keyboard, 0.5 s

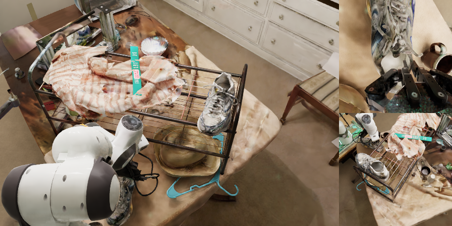R -206 1137 607, -25 97 1, -96 -25 15, 16. Camera 1245, 0 78 62, 100 0 0

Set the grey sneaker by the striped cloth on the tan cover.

> r2 w1 x16
